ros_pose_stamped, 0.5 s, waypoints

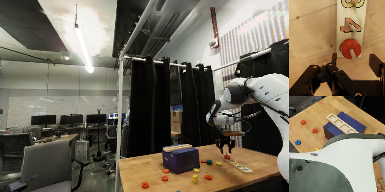R 550 -427 57, 2 -1 -100, 44 90 0, 54. Camera -67 520 395, 90 -41 14, -41 -91 -4
pose: {position: {x: 0.5496, y: -0.4275, z: 0.0574}, orientation: {x: 0.225, y: 0.974, z: 0.000, w: 0.010}}
gripper: {position: 0.0541}

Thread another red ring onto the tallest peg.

pose: {position: {x: 0.5000, y: -0.3283, z: 0.0981}, orientation: {x: 0.224, y: 0.975, z: 0.001, w: -0.001}}
gripper: {position: 0.0596}
